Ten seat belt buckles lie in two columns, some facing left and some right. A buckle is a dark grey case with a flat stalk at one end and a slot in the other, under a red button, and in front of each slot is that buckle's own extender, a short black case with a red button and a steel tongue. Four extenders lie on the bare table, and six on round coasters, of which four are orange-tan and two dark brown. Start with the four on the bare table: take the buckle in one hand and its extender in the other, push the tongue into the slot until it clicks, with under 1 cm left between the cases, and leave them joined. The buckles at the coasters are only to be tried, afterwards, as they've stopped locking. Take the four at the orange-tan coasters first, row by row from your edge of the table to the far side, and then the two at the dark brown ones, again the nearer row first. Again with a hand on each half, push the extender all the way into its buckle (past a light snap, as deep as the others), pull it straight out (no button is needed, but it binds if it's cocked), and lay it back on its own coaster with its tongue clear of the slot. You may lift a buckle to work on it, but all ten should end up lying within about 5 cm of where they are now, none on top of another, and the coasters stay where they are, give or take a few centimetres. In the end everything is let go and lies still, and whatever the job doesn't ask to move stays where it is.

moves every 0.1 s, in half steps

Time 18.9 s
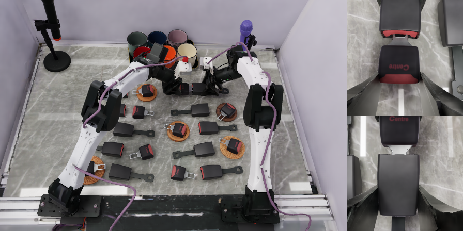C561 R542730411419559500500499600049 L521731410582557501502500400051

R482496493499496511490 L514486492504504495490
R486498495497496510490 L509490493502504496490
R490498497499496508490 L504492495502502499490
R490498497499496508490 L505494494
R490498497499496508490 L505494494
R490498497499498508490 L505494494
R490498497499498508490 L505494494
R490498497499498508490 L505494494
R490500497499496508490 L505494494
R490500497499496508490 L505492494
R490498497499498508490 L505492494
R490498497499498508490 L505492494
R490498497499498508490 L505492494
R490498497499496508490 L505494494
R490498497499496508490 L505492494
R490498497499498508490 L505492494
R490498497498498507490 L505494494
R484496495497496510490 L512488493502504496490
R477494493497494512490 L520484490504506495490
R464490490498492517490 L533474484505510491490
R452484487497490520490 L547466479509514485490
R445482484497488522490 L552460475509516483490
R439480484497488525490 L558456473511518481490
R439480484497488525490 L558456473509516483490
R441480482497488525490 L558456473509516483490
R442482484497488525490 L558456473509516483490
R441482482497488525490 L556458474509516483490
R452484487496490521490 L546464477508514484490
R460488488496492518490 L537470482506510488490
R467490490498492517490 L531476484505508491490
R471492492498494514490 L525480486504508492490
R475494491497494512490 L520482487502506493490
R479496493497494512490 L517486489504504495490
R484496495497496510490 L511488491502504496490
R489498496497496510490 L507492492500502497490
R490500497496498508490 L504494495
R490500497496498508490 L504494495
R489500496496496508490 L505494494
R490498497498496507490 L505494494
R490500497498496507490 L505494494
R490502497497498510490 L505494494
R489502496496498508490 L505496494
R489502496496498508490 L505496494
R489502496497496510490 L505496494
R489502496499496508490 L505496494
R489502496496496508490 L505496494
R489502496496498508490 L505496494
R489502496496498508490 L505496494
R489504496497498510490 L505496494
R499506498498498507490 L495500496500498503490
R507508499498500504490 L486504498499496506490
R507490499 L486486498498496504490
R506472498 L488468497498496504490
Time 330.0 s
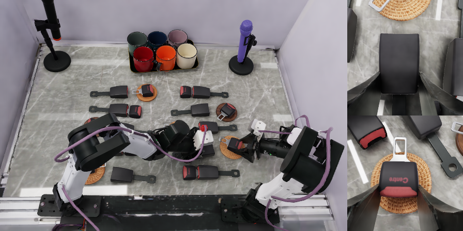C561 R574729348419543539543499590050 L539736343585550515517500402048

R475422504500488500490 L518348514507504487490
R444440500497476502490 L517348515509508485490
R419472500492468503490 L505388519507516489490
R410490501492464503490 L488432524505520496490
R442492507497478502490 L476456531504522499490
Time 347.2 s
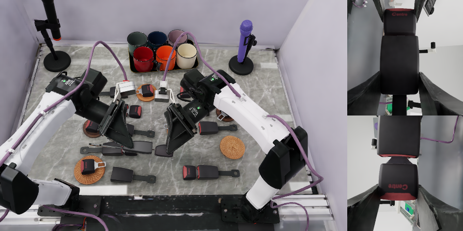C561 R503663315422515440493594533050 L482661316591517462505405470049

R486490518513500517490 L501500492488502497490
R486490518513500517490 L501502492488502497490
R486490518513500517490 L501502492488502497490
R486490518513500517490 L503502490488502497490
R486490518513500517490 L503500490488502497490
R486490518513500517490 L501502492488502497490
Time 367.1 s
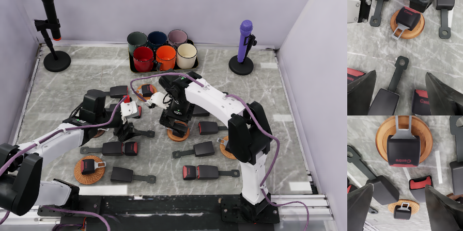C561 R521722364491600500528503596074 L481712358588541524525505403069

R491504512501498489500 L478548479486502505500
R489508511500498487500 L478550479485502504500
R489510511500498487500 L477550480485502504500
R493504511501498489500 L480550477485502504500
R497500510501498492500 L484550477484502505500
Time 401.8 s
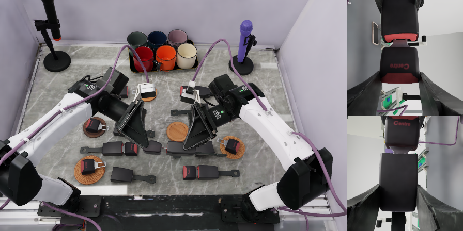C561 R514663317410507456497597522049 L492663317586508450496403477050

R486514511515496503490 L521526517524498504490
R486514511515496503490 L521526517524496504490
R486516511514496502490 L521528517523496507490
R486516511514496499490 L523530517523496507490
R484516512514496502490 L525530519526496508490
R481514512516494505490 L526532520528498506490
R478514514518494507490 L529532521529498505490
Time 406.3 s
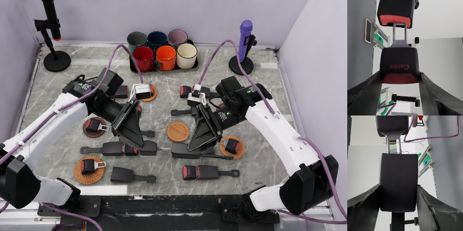C561 R518662315409513460509599512049 L489661315587508451502401486050

R501514504 L498500501493500498490
R498510507 L501498502496500495490
R496506508 L501494502498502494490
R498502507 L502492499499502493490
R498500504 L502490499502502493490
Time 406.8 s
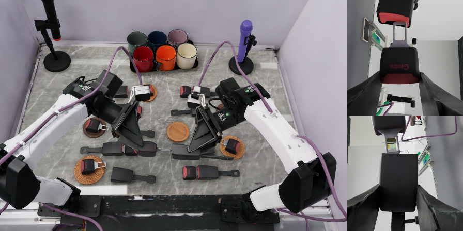C561 R518664315410515459511599512049 L489662315587508452504401490050

R498498504 L502490499502502493490
R497498502 L502490499502502493490
R497498502 L500490497502502493490
R497498502 L500490497502502493490
L500490497501502492490
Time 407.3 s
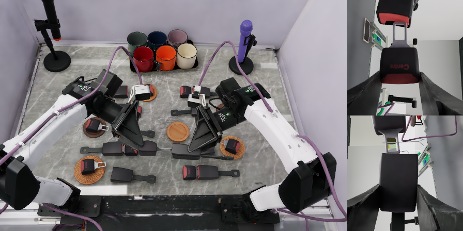C561 R518663315410514460510599512049 L489662315587508452503401489050

L500492497499502493490
L500492500498502494490
L500492500496502495490
L500492500496502495490
L500492500496502495490
R502504503503502498490 L496494498498500497490
R508506501502506496490 L492496499497498500490
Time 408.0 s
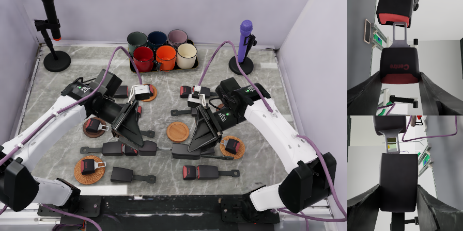C561 R518663315410514460510599512049 L489662315588508453502401488050

R510512510508506497490 L495508504502498499490
R511520514513506497490 L498518507507498499490
R521538527524510499490 L503542520520496500490
R528550539534512502490 L506568534531492504490
R531562550541512501490 L514590547541490507490
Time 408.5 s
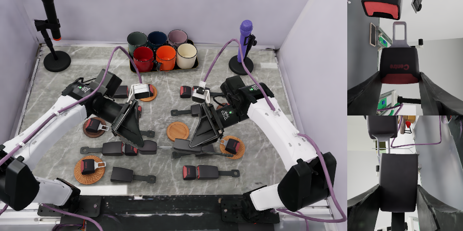C561 R520668322407519468511596524049 L490664317588508454498402480050

R530568552547508502490 L517608558547488512490
R521554534537502502490 L516596553541488514490
R523554533537500502490 L518606559547488519490
R525556536538500501490 L520616565553484522490
R522546528531500501490 L518610559548484526490
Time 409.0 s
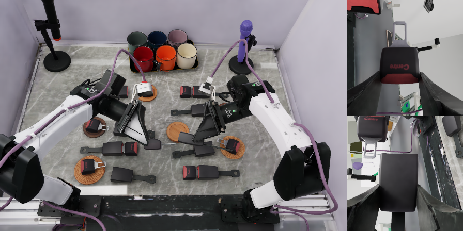C561 R524679332406525476512588545049 L493673323589508455490407463050

R526552533534498499490 L520622565553482530490
R525556536538496501490 L524626570557482532490
R524544527531498501490 L519616564550480532490
R526548533536496500490 L521622570553480532490
R528550536538494501490 L523624573557480532490
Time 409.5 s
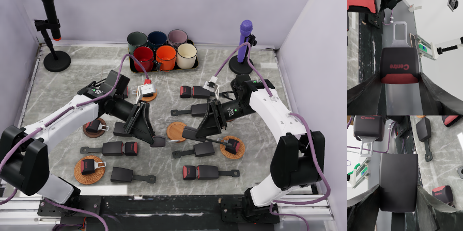C561 R528688341406529481512577562049 L496683330590516460491417445050

R524542527532494498490 L520612565552482531490
R527548535534494499490 L522620571554480531490
R527546538542492498490 L523620576559480530490
R522534528534494499490 L518608569552480531490
R527540535537492499490 L519612577556478530490
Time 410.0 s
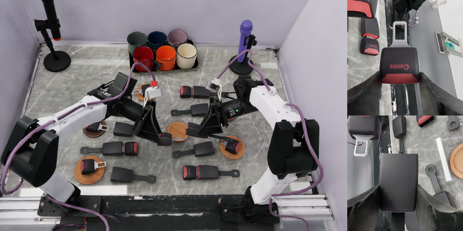C561 R532699349407534485511564576049 L501693336590524464491430429050

R529544541542490498490 L521614583559478528490
R523532530534492499490 L516602573552478528490
R525538536539490498490 L518604579555478528490
R528536539544488499490 L520604585559476528490
R533546546549484498490 L525608594565476525490
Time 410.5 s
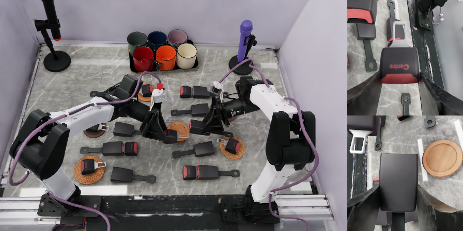C561 R536708356408538488507546588049 L506703343591531471491447416050

R538554552550484496490 L527614598568474526490
R536554550555480496490 L527610600570472525490
R537550547555478496490 L528602605571472523490
R540550545556478494490 L523594608573470522490
R542548541554478494490 L520588611573468522490
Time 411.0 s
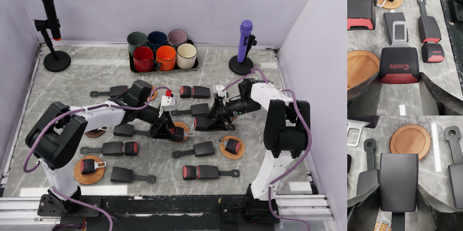C561 R543721366411544490499519598049 L513716352591537481491472404050

R532532526540484497490 L509570597562468521490
R526520518533486497490 L502560587554468521490
R523512513526488498490 L495552582549468520490
R516516508519492498490 L491560573539468521490
R512522503512494499490 L486570564530468522490
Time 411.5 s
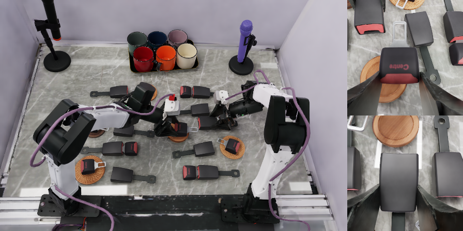C561 R547727371412547493492501600049 L517721358592538490493491401050

R506516498506496501490 L483566556524468522490
R503514490 L483562553522468521490
R502514486 L485556552522470521490
R503514485 L485554552522470521490
R503516480 L484556551520470523490
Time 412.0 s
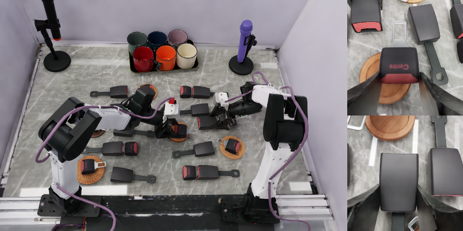C561 R548731373412547493491497600049 L517726359592539491493493401050

R503516480 L482556549520470523490
R501514479493500501490 L482556549519470521490
R503510480 L482554549519470521490
R503508480493500501490 L482550549519470521490
R501506479493500501490 L482546549517470522490
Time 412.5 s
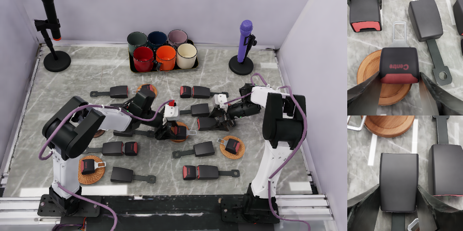C561 R548734373412548494491496600049 L517729359592539491493493400050

R503504478493500501490 L482542549519470521490
R502500476493500501490 L482542549517470522490
R502500476493500501490 L481540547517470522490
R502500476491500502490 L481540547517470522490
R502498476491500502490 L481540547517470522490
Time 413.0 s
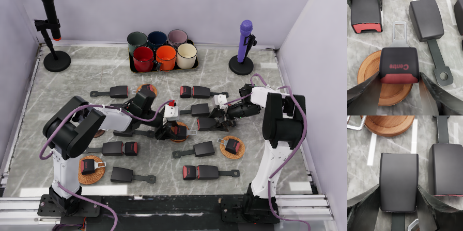C561 R548735373412547494491496599049 L517729359592538491493494400050

R503498478491500502490 L481540547517470522490
R503498478490500500514 L480538546517470522525
R503498480492500499514 L481532545516472521525
R500496490496498498514 L484524545513474517524
R500494500 L485520542512476516500
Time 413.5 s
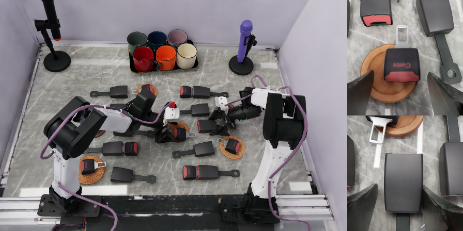C561 R548735369412546491491502600061 L516732361590542497498497400074

R499494506 L487518535508478514500
R501494507 L488514530507482512500
R499494508 L490512523505486509500
R499494508 L492508519503488508500
R499494508 L494506512502492506500
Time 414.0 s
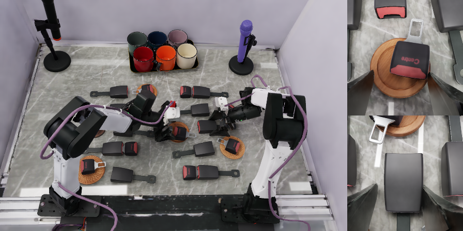C561 R548735369412547491491502600061 L515734364588547505505501400074

R500494510 L496504508501496504500
R500494510
R501496507
R500496503
hold
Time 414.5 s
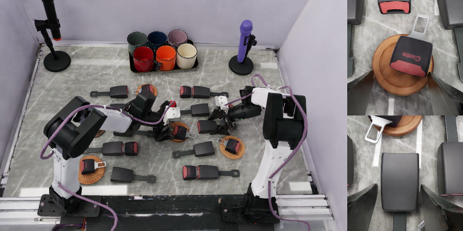C561 R548735370412547492491500600061 L514735365587549507507501400074

L503496500
L503494500
L504494502
L504494502
L504494502
L504494502
R499474498 L499466498
R499446498 L495442496
